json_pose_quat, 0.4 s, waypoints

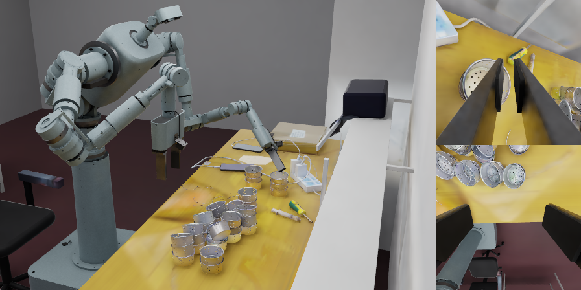R 383 -418 297, -3 0 -100, -1 -100 0, 88. L 618 121 126, 61 -43 -67, -4 -86 51, 12. Camera 1002 -1675 887, -32 88 -34, 94 34 0
{"right": {"position": [0.383, -0.418, 0.297], "rotation": [0.002, 1.000, -0.004, -0.016], "gripper": 0.088}, "left": {"position": [0.618, 0.121, 0.126], "rotation": [0.258, 0.910, 0.066, 0.318], "gripper": 0.012}}

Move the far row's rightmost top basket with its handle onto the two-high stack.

{"right": {"position": [0.382, -0.417, 0.295]}, "left": {"position": [0.608, 0.128, 0.148], "rotation": [0.258, 0.909, 0.065, 0.321], "gripper": 0.050}}
